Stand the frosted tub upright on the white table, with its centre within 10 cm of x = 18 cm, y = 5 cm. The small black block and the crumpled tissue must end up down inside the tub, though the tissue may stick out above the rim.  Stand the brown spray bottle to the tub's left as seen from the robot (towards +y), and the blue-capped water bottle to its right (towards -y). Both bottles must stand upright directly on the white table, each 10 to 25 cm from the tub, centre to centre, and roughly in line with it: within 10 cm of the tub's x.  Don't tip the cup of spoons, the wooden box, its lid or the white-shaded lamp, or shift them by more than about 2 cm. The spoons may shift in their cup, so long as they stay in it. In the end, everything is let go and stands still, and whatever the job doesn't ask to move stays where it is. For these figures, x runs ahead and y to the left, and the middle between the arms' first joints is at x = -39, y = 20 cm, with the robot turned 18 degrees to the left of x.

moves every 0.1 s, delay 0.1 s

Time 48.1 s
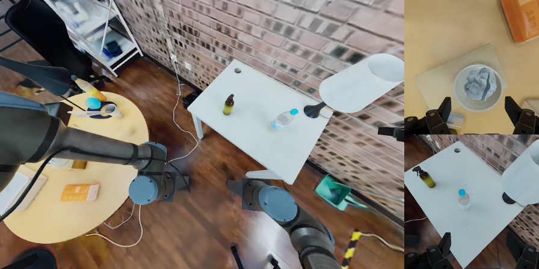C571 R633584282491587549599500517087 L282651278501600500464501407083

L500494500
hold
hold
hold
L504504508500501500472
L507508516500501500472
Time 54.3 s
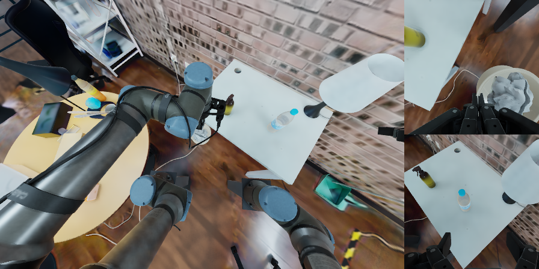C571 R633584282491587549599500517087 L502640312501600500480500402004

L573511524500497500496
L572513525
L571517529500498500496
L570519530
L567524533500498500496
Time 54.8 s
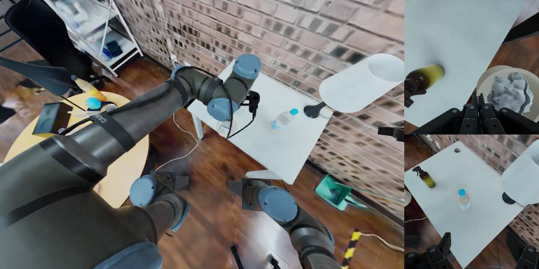C571 R633584282491587549599500517087 L535645324501600500484500401004

L564526534
L561531537500498500496
L559534539
L555539540
L551541541500499500496
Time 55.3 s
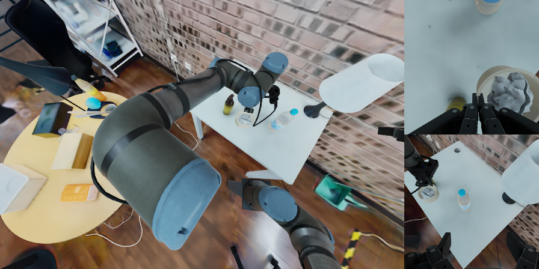C571 R633584282491587549599500517087 L563659341501600500486500401004

L540539535
L531535530
L517528517
L510524510
L503519502
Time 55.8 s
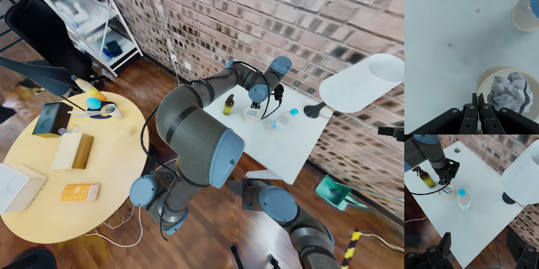C571 R633584282491587549599500517087 L578674354501600500487500401004

L502518501
L501510500500500500514
L500505499500500500513
L500501499500500500513
hold
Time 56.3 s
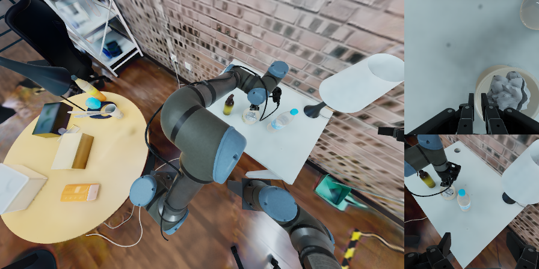C571 R633584282491587549599500517087 L579679355501600500487500401016

hold
hold
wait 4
L500489500
L500478500
L498464498
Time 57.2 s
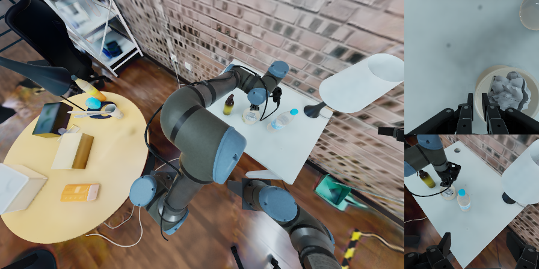C571 R633584282491587549599500517087 L579677355501600500487500401017

L497458497
L492447494500500500540
L489440491500500500540
L487442490500500501540
L488449491500500501540
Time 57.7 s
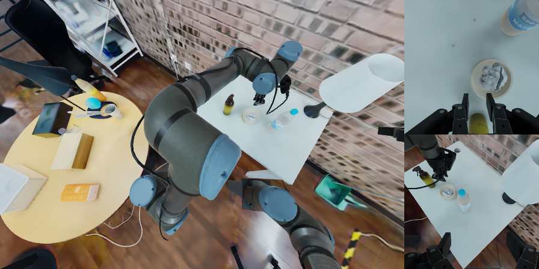C571 R633584282491587549599500517087 L576655352501600500487500401038

L490465493500500500540
L493474495500500500529
L496489498500500500517
L498496499
hold
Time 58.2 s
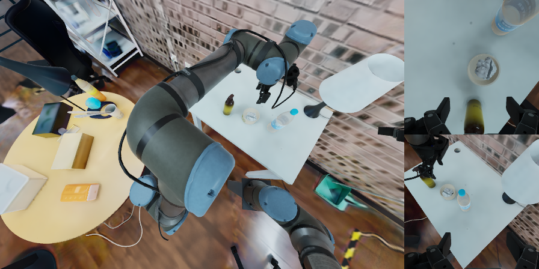C571 R633584282491587549599500517087 L573642350500600500487500401086

hold
hold
hold
hold
hold
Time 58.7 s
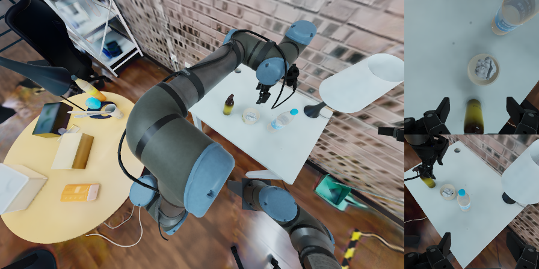C571 R633584282491587549599500517087 L573642350500600500487500401087

hold
hold
hold
hold
hold
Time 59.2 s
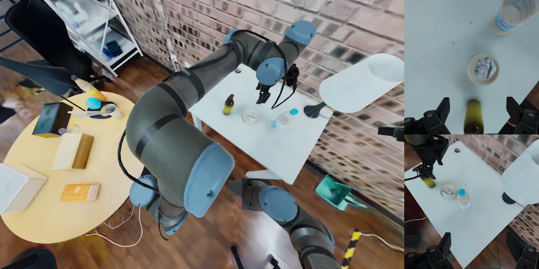C571 R633584282491587549599500517087 L573642350500600500487500401087

hold
hold
hold
hold
hold
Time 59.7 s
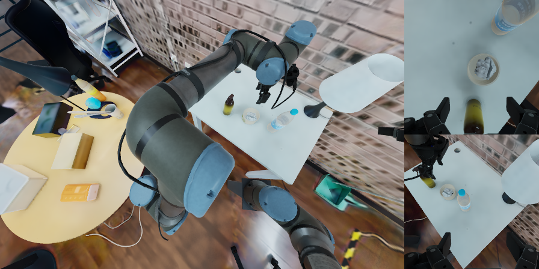C571 R633584282491587549599500517087 L573642350500600500487500401087

done
